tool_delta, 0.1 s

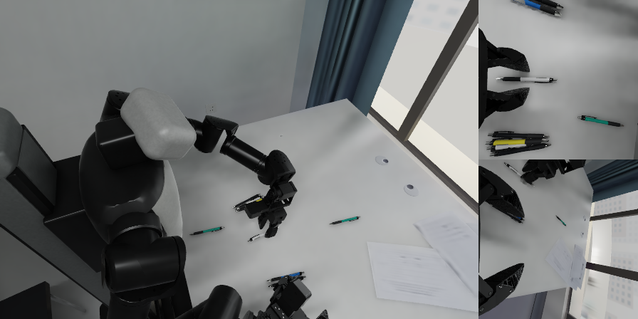R 192 838 240, 66 58 48, 60 -2 -80, 92. L 84 1043 538, -23 97 -9, -43 -1 90, 34. Camera 1070, -1 75 66, 100 2 0

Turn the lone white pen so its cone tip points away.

L514503456501500500532
